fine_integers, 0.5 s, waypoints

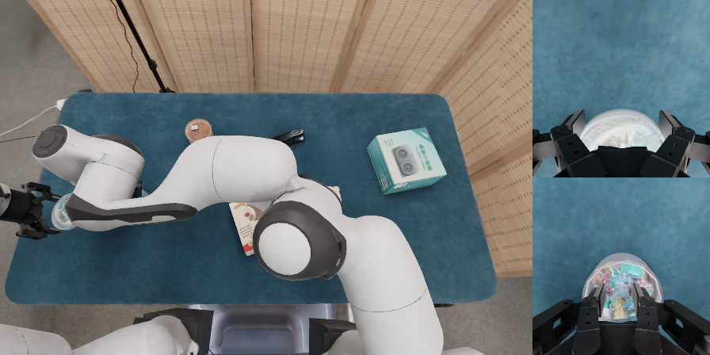R 366 402 79, -1 0 -100, 22 -98 0, 32. L 304 587 73, 7 -25 -97, 96 27 1, 80. Camera 146 3 855, 37 2 -93, 7 -100 1
36611,40197,7921,-31191,-3405,91,3199,30418,58709,7327,17703,23207,-2284,7996

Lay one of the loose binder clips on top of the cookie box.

36598,40014,6354,-31222,-3417,75,3207,30419,58709,7328,17722,23214,-2287,7051
